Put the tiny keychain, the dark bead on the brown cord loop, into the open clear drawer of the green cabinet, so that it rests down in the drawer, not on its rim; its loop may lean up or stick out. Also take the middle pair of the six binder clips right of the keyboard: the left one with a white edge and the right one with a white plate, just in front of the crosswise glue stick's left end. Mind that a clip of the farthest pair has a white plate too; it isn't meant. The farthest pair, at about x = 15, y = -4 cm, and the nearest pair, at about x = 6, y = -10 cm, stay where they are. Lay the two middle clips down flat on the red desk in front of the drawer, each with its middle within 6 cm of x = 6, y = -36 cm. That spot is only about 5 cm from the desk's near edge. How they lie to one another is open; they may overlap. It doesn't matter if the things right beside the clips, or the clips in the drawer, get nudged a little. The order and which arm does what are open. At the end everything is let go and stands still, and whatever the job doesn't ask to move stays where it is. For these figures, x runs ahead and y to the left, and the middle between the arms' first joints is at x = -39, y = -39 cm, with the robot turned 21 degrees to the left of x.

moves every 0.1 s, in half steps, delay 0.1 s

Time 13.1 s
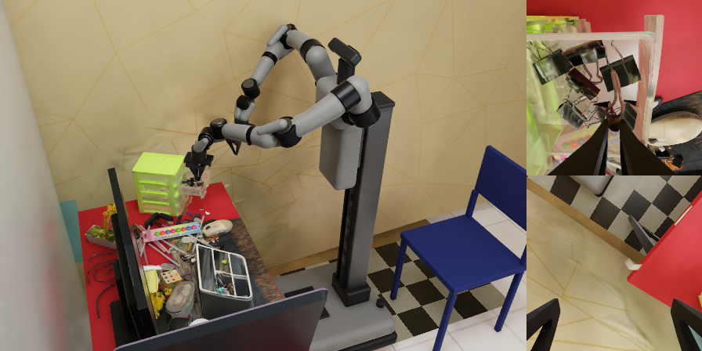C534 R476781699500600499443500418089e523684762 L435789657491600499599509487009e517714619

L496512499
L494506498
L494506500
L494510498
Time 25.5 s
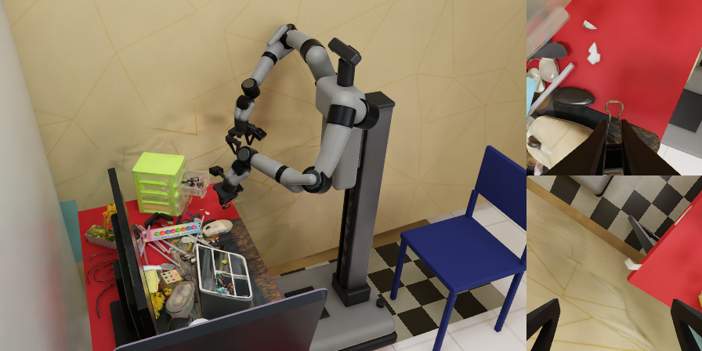C534 R476781699500600499443500418089e523684762 L458808645472594520578510562012e541746596

L512496573496524505500e477484515
L501490549498516506500
L489506536498514506500
L490528545496520505500
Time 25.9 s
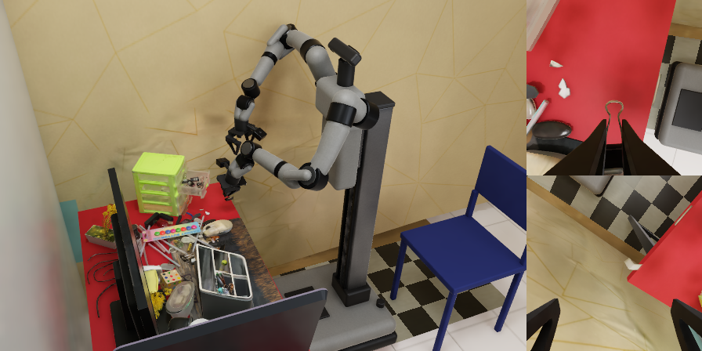C534 R476781699500600499443500418089e523684762 L461808657472593523585513550012e538745599

L496536552497522503500
L494514545501514503500
L487514525499510504500
L490526520497510503500
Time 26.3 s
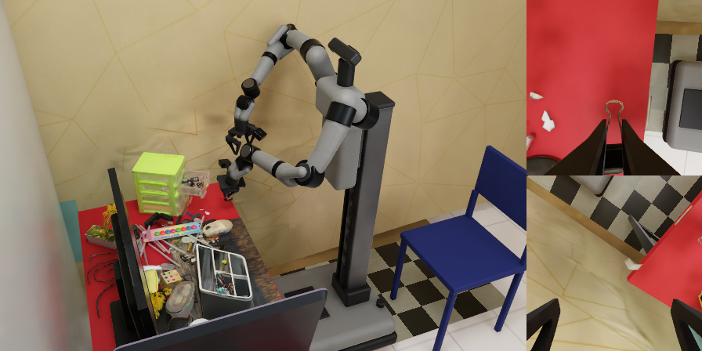C534 R476781699500600499443500418089e523684762 L460814665474593525590515540012e536745603

L496528518497508501500
L493518519499508502500
L493508512
L495508507
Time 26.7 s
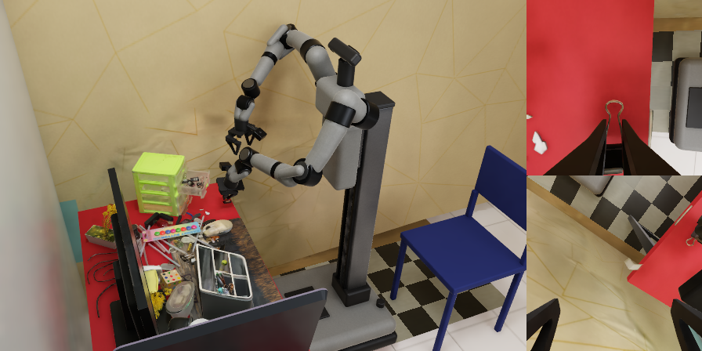C534 R476781699500600499443500418089e523684762 L459819668475593525592516535012e534746606

L495510502
L497514501
L496512500
L495512502
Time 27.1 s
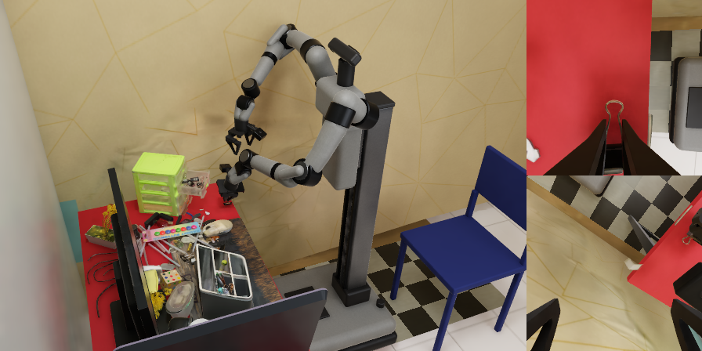C534 R476781699500600499443500418089e523684762 L460822668475594525593515534012e534746607

L492510504
L494506500
L493498502
L494496500
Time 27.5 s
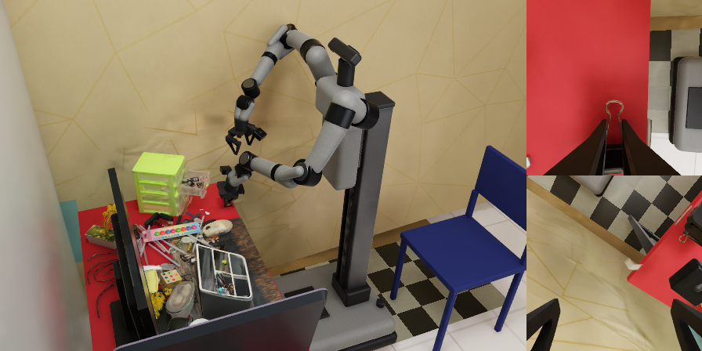C534 R476781699500600499443500418089e523684762 L460824668476594525593515534012e534747608

L494496500
L494496500
L494496500
L494498500
L496498500
hold
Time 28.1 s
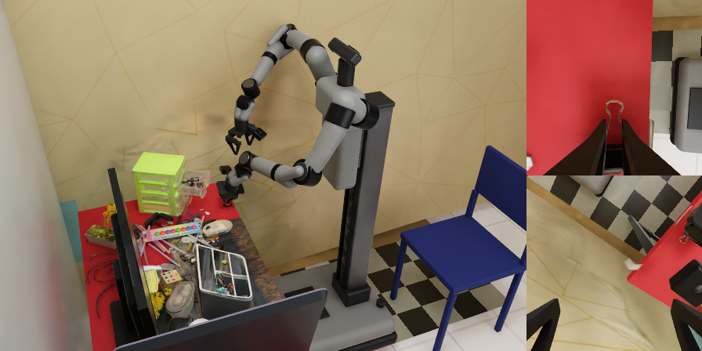C534 R476781699500600499443500418089e523684762 L459824668475594525593516534012e534747608

hold
hold
L498500499500500500517
L498500499500500500517
L500500500500500500511
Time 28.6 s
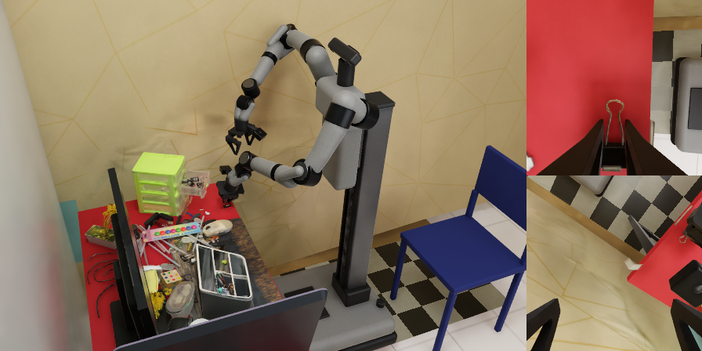C534 R476781699500600499443500418089e523684762 L459824668475593525593516534026e534747608

hold
hold
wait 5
L501468496500500500516
L501438492500498500516
